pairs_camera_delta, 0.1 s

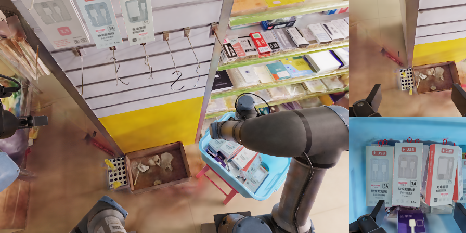R 361 97 1194, 15 51 84, 71 54 -46, 88. L -444 16 656, -4 -2 100, 100 -9 4, 88. Camera 1869, 0 -46 -89

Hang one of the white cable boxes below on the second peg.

R: position x=+3 y=+25 z=+67 rotation rx=-1.9 ry=+1.2 rz=+2.1 grip=-1
